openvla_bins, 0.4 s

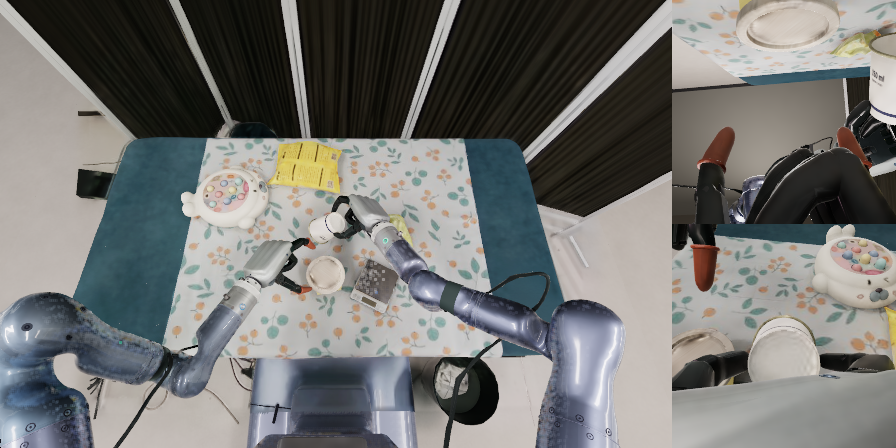R 0 -4 746, -82 28 50, -10 -93 36, 53, tips -12 84 132, -23 130 145, -27 74 91, -40 77 73, -56 76 66. L -63 103 681, 91 18 38, 6 -95 32, 86, tips 27 63 144, 42 144 154, 35 73 86, 44 77 67, 58 79 57. Camera 847, 0 -39 -92

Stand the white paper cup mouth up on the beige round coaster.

126 139 103 122 79 153 137 128 128 128 128 128 128 128 128 128 128 128 128 128 128 128 119 107 115 120 182 102 233 128 128 128 128 128 128 128 128 128 128 128 128 128 128 128
